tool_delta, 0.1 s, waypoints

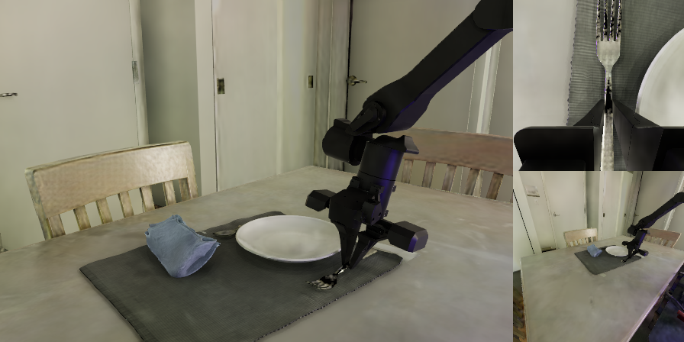R 151 299 612, -24 97 -4, -73 -15 67, 7. Camera 320, 0 24 97, 100 0 0

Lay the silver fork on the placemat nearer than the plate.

R499500501501500501514
